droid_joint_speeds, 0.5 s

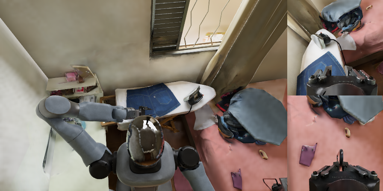R joints -139 69 119 86 8 -11 -62, -137 -798 392, 29 -42 -86, -5 -90 43, 7. L joints 99 58 -64 -134 -77 0 -7, 361 -77 481, 32 -72 -61, -87 3 -49, 34. Camera -152 16 1485, 55 -4 -83, -7 -100 0

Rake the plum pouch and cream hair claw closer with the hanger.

[0.85, -0.08, -0.07, -0.13, -0.92, 0.26, 0.30, 1.00, 0.00, 0.00, 0.00, 0.00, 0.00, 0.00, 0.00, 0.66]
